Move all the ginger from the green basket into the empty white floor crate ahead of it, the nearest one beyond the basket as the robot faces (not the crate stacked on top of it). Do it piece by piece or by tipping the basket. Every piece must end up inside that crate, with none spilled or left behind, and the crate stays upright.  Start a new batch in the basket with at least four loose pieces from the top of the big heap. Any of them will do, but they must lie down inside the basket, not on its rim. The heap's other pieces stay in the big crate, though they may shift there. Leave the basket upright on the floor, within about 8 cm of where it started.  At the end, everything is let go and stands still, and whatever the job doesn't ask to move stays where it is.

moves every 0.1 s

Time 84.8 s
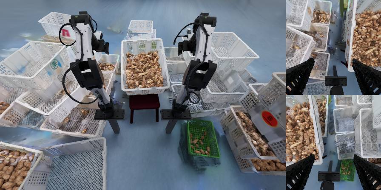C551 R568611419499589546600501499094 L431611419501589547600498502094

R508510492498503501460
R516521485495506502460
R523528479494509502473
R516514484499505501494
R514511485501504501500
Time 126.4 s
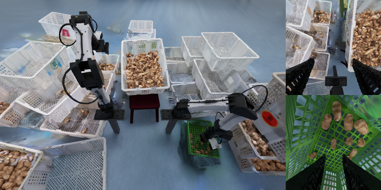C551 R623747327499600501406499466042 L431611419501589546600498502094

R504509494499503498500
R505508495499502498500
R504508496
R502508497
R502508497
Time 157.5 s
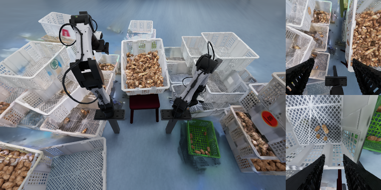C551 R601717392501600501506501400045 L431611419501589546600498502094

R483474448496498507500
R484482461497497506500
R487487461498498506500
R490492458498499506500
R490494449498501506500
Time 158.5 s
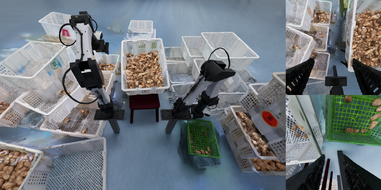C551 R600714361492600498494497400045 L431611419501589546600498502094

R498513469501497503500
R502515469501497502500
R504519462502499502500
R506514470
R513513472502497498500
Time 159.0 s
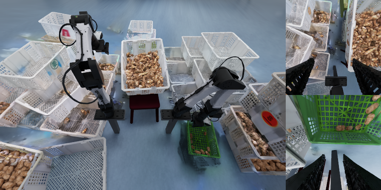C551 R598721348485599499489497401045 L431611419501589546600498502094

R516515470501497497500
R515519464501498498500
R510514470
R508514470501497499500
R508515468501497499500
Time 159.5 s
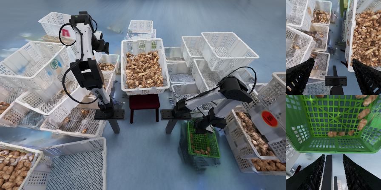C551 R602728336486599500487498401045 L431611419501589546600498502094

R507520462
R504515469501498499500
R502516471501497499500
R501519471501497499500
R501524467
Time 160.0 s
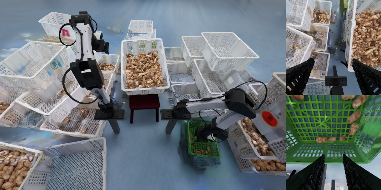C551 R604735325486599501485499401045 L431611419501589546600498502094

R500519471500498500500
R500518479
R499518486501497499500
R497519490501497499500
R496517491
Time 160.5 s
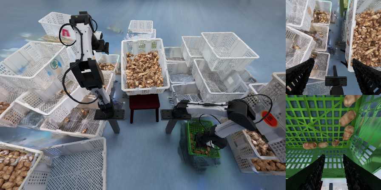C551 R603745317485599501484498401045 L431611419501589546600498502094

R498511492
R501509493
R500508495
R499509496
R497509497
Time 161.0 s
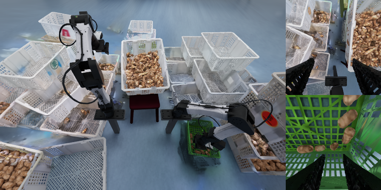C551 R603749316486599500485498401045 L431611419501589546600498502094

R498509497
R498507497
R498504497
R498502498
R498500498
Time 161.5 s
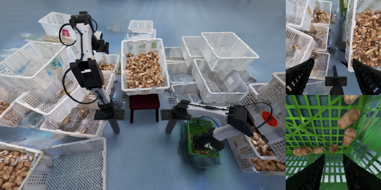C551 R603751316486599500485498401045 L431611419501589546600498502094

R498500498
R498500498
R497500498
R498500499
hold
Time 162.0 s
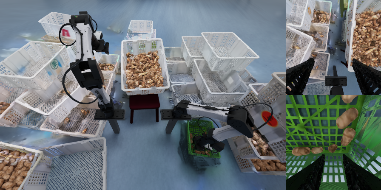C551 R602751315486599500485498401045 L431611419501589546600498502094

hold
hold
hold
hold
R501508500501503501500
R503514498501504501500
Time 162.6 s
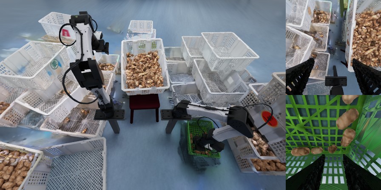C551 R603753314487599500486498401045 L431611419501589546600498502094

R503517498500505501500
R501514499500506501500
R500511500500506501500
R502509498500506501500
R502505499500505501500
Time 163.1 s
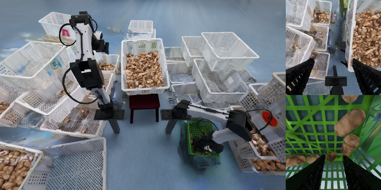C551 R603758314485599501483498401045 L431611419501589546600498502094

R499503501500504501500
R498503502501502501500
R496504504
R495503505501501501500
R497502504
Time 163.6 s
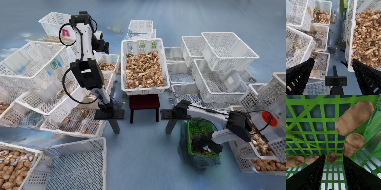C551 R602759314484599502483499402045 L431611419501589546600498502094

R499501502
R499500502
R499500502
R499500502
R499500502
R499500502
R499500502
R499500502
R500500501501501500495
R500500501501500500495
R500500501501500500492
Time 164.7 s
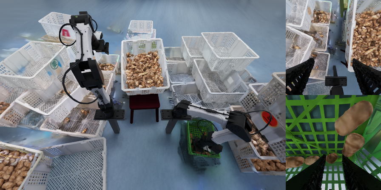C551 R602759314484599502482499402041 L431611419501589546600498502094

R499500502501500501492
R499500502501500501492
R498500502501500501492
R498500502500500501492
R498500501500500501492
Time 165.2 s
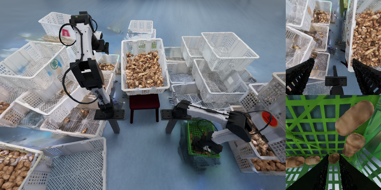C551 R602759315484599502482499402026 L431611419501589546600498502094

R498500501500500501492
R498500501500500501492
R498500501500500501495
R498500501500500501506
R498500500
